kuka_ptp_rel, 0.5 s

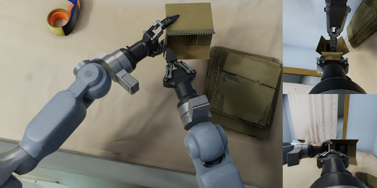R joints -49 84 2 108 11 -30 4, 601 56 234, 88 46 -13, 46 -89 0, 0. L joints 27 -55 10 -86 35 -11 8, 683 38 225, 75 -66 -6, -14 -7 -99, 79. Camera 115 43 1167, 34 6 -94, 17 -98 0

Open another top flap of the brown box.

L: PTP_REL {A1 12.17, A2 3.69, A3 -4.51, A4 -17.64, A5 6.14, A6 26.13, A7 2.38}
L: GRIP(63.6)
